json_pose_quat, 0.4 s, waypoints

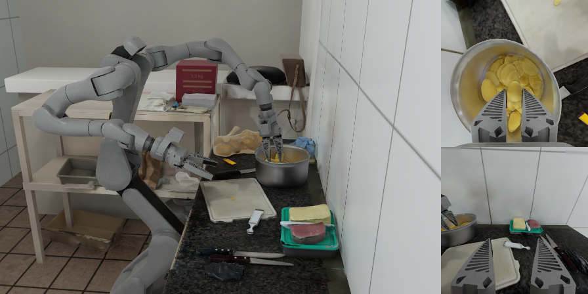R 357 -273 206, 93 -3 -36, -2 -100 3, 119. L 600 129 102, 20 -4 -98, -96 19 -21, 42. Camera 539 -1766 847, -10 93 -34, 99 10 0
{"right": {"position": [0.357, -0.273, 0.206], "rotation": [0.018, 0.825, -0.002, 0.565], "gripper": 0.119}, "left": {"position": [0.600, 0.129, 0.102], "rotation": [0.066, -0.630, 0.770, -0.081], "gripper": 0.042}}

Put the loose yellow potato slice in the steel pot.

{"left": {"rotation": [0.066, -0.629, 0.770, -0.081], "gripper": 0.057}}
